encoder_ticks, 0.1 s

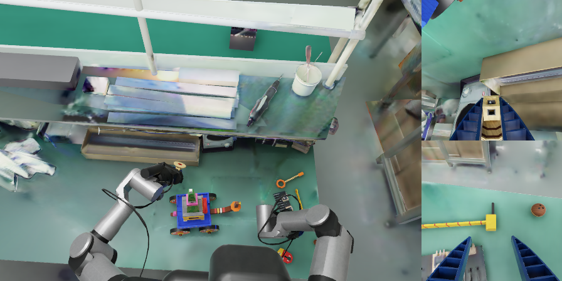R joints -73 -38 115 -87 128 -81 -100, 331 -353 40, 16 -70 -70, -98 -18 -3, 54. L joints -32 50 -27 -94 54 55 -96, 509 198 162, 52 -31 -80, 42 90 -7, 20. Camera 57 56 1356, 45 1 -89, 6 -100 2
1214,1616,3356,1061,3500,1128,905,54,1685,2613,1736,976,2659,2668,952,20

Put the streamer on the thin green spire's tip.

1214,1616,3356,1061,3500,1128,905,55,1712,2661,1812,890,2773,2671,1025,7
